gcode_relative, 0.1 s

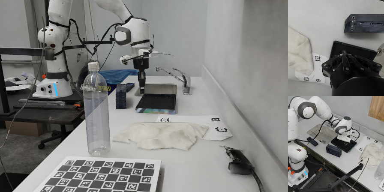R 508 -172 92, 2 -1 -100, -19 98 -1, 3. Camera 635 -1264 387, -10 95 -28, 99 11 -1

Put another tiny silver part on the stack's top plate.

G91 G1 X-7.3 Y4.2 Z4.1 A-0.2 B-0.1 C0.1 S0.1
